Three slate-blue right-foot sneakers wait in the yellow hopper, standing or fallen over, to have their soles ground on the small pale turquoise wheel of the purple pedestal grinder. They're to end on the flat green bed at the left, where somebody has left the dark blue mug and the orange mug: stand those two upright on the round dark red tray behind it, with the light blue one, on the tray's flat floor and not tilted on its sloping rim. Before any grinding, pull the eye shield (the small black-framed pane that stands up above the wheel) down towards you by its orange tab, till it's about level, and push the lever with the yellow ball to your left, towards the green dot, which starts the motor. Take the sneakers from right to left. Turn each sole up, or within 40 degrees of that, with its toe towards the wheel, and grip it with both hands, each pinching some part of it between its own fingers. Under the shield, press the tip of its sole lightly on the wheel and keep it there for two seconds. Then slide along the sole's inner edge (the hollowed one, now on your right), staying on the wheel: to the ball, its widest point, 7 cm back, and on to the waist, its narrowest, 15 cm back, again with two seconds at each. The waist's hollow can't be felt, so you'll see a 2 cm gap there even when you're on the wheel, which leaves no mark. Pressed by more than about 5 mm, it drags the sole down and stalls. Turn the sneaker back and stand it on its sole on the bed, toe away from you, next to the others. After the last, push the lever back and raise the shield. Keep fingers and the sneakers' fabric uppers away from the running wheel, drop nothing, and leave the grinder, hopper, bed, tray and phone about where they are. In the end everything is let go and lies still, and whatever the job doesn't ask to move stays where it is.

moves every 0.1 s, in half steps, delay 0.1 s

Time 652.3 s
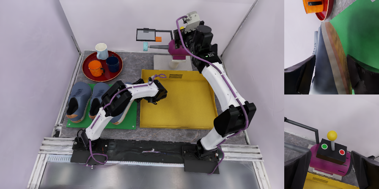C560 R556630421484513598595474519083 L479698377437545564539589476065

L487534498496486489490
L487536498497488490490
L487534498497488490490
L486534499497490490490
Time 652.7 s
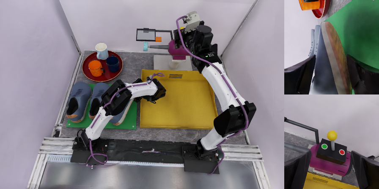C560 R556630421484513598595474519083 L477700377436547560542588477065

L482536497498490492490
L482534497496490493490
L486528496496492493490
L492522498499492494490
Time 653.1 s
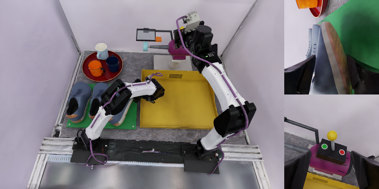C560 R556630421484513598595474519083 L475703377435548559543587477065

L494522497499494494490
L494522497499494494490
L494522497499494494490
L495520496499494494490
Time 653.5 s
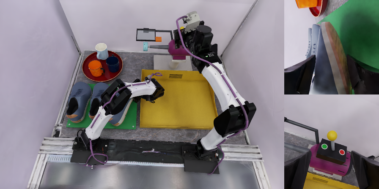C560 R556630421484513598595474519083 L475703377434548558543587477065

L498518497500494493490
L502514499500496493490
L503512498502496492490
L505510497501498495490
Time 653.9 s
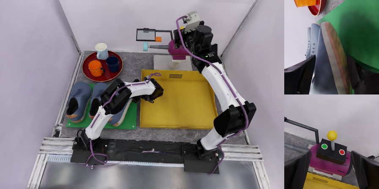C560 R556630421484513598595474519083 L474704377434549557543587476065

L505510497503498494490
L506508499503498494490
L506508499503498494490
L506504499503498494490
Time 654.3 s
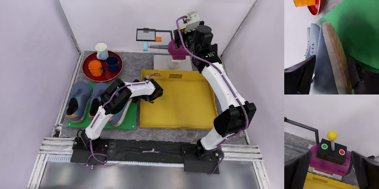C560 R556630421484513598595474519083 L474705377434549557543587476065

L506504499501498495490
L506502499501498495490
L506502499
L504500500
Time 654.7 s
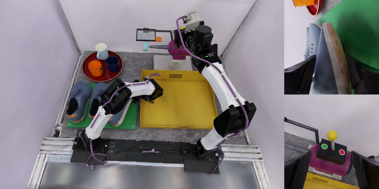C560 R556630421484513598595474519083 L474705377434550556544586476064

L504500500
L504500500
L504500500
L503500501
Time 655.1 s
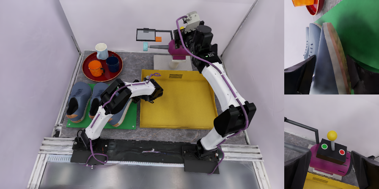C560 R556630421484513598595474519083 L474705377434550556544586476064

hold
hold
L504498502
hold
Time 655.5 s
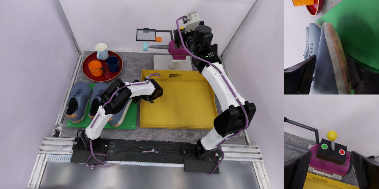C560 R556630421484513598595474519083 L474705377434550556545586477064

hold
hold
hold
hold
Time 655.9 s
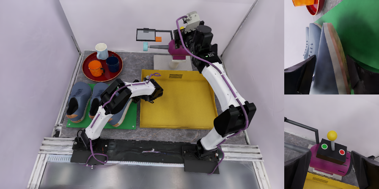C560 R556630421484513598595474519083 L474705377434549556545586477064

hold
hold
hold
hold
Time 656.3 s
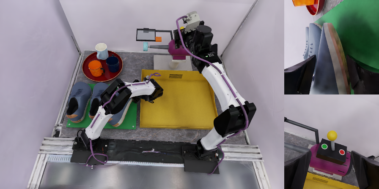C560 R556630421484513598595474519083 L474705377434549556545586477064

hold
hold
hold
hold
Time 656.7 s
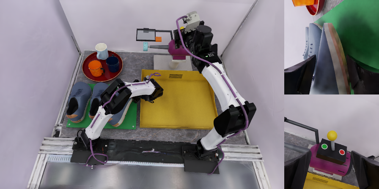C560 R556630421484513598595474519083 L474705377434550556545586477064

hold
hold
hold
hold
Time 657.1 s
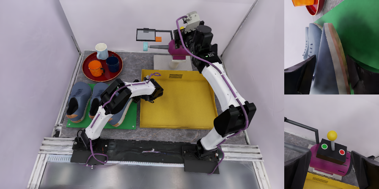C560 R556630421484513598595474519083 L474705377434550556546586477064

hold
hold
hold
hold
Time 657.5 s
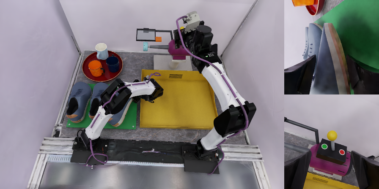C560 R556630421484513598595474519083 L474705377434550556546586477064

hold
hold
hold
hold
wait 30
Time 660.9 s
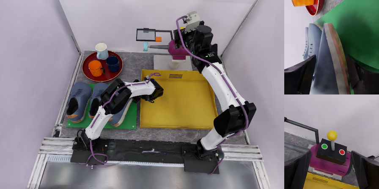C560 R556630421484513598595474519083 L474705377434550556546586477064

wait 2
L499500498500500500521
L499498498500500500521
L499498498500500500519
L493490500500502507500
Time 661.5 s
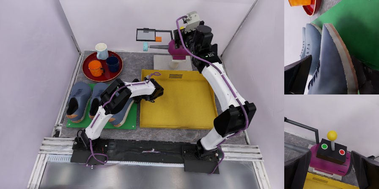C560 R556630421484513598595474519083 L475707377436553555549584478082

L488484500500502512500
L488482500500502512500
L504488500497504506500
L521492499492508502500
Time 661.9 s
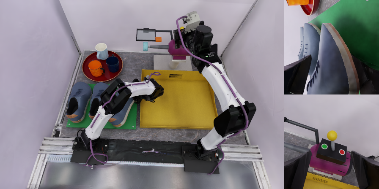C560 R556630421484513598595474519083 L475707377436553555550584478083

L537492499490512499500
L546496499488514495500
L551498495485518495500
L550500494484522496500
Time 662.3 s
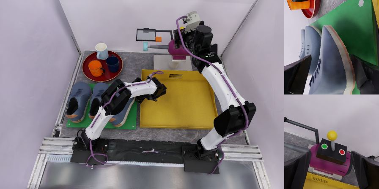C560 R556630421484513598595474519083 L480704377440555557552582476083

L549500497481526495500
L551500500483528494500
L541498503486522492500
L541490506489522490500
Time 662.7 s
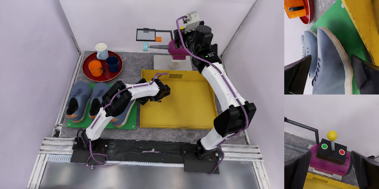C560 R556630421484513598595474519083 L486705376446560559549579464083

L539488507490522487500
L539488507490522487500
L533492508491518489500
L531498505492518491500
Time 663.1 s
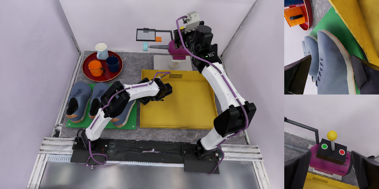C560 R556630421484513598595474519083 L490702377454565561548576456083

L529502506490518492500
L531502505490518492500
L532500502490518492500
L527502503492516491500
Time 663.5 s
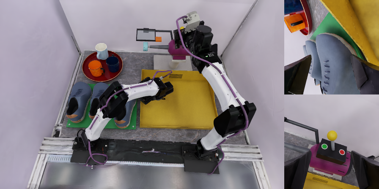C560 R556630421484513598595474519083 L493702378459567561546573450083

L523504503495512491500
L518504503498508492500
L513508502497504495500
L510510501497504495500
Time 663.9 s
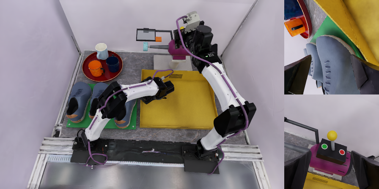C560 R556630421484513598595474519083 L495701378463569562545572447083

L509510499497504495500
L509508499
L504506500
hold
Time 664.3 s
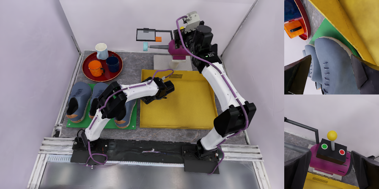C560 R556630421484513598595474519083 L496702378465571561546570446083

hold
hold
hold
hold
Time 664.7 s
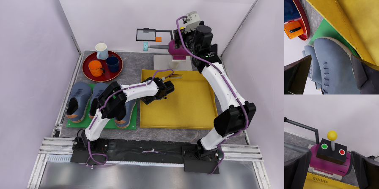C560 R556630421484513598595474519083 L496702378465571561546570445083

hold
hold
hold
hold
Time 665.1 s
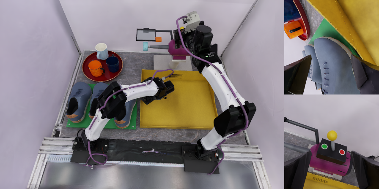C560 R556630421484513598595474519083 L496702378465571561546570445083

hold
hold
hold
hold
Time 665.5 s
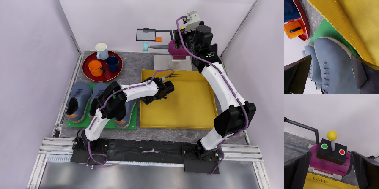C560 R556630421484513598595474519083 L496702378465571561546570445083

hold
hold
hold
hold
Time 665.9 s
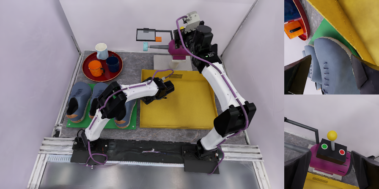C560 R556630421484513598595474519083 L496702378465571561546570445083

hold
hold
hold
hold
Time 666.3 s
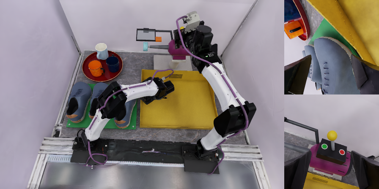C560 R556630421484513598595474519083 L496702378465571561546570445083

hold
hold
hold
hold
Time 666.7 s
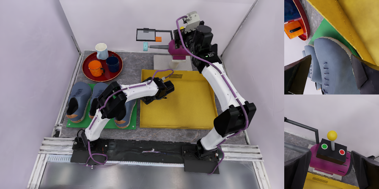C560 R556630421484513598595474519083 L496702378465571561546570445083

hold
hold
hold
hold
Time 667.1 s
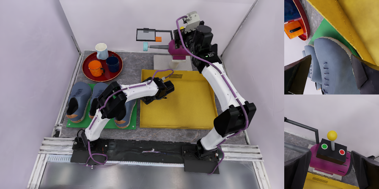C560 R556630421484513598595474519083 L496702378465571561546570445083

hold
hold
hold
hold
